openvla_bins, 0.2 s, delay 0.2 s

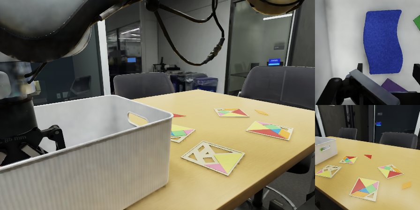R -229 149 318, 1 96 28, 77 -19 61, 81. Camera 273, -2 -97 -26

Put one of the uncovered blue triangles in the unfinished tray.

128 128 128 128 128 128 234
